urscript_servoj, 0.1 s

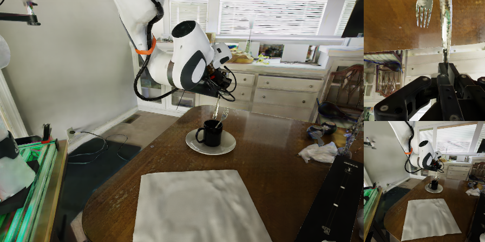R joints -36 39 37 -117 -39 192 -2, 734 103 245, 65 35 -67, -47 88 0, 9. Camera 288 -525 473, 35 82 -45, 92 -39 0
servoj([-0.6263, 0.6875, 0.6526, -2.0369, -0.6847, 3.3558, -0.0275])
rq_move(229)

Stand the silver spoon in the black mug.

servoj([-0.5432, 0.7331, 0.5431, -2.0469, -0.6699, 3.4478, -0.0546])
rq_move(255)
